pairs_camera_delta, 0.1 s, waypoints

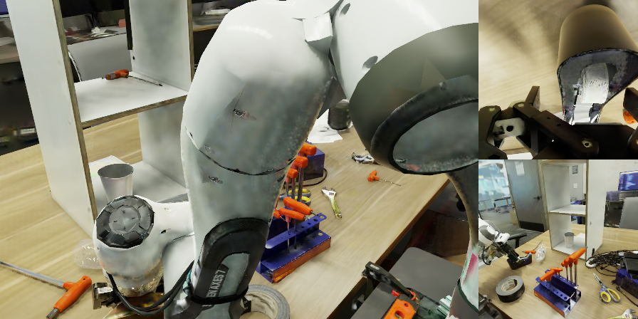R -185 262 780, -14 55 82, -95 15 -27, 83. Camera 634, 0 -89 -45

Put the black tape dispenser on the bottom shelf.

position x=-7 y=+8 z=+8 rotation rx=+0.0 ry=-0.9 rz=+0.6
